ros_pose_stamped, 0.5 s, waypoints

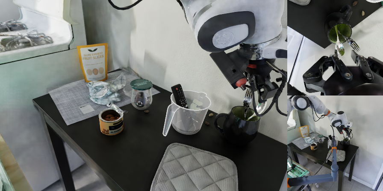R 698 -339 184, 44 -13 -89, 61 77 19, 45. Camera 94 -445 474, 61 59 -52, 71 -71 3
pose: {position: {x: 0.6975, y: -0.3390, z: 0.1838}, orientation: {x: 0.336, y: 0.911, z: 0.015, w: 0.239}}
gripper: {position: 0.0450}

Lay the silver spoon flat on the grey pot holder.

pose: {position: {x: 0.7213, y: -0.3548, z: 0.1324}, orientation: {x: 0.339, y: 0.907, z: 0.002, w: 0.250}}
gripper: {position: 0.0448}
